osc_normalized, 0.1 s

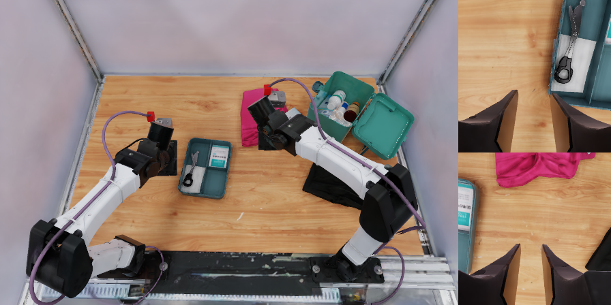R 338 -82 167, 63 3 -77, 5 -100 0, 23. L 271 226 127, 59 0 -81, 0 -100 -1, 37. Camera -170 18 979, 50 2 -87, 2 -100 -1

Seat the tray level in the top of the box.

[-0.011, 0.072, -0.029, 0.002, -0.009, -0.013, 0.49, -0.030, 0.078, 0.030, 0.005, -0.014, 0.008, 0.14]
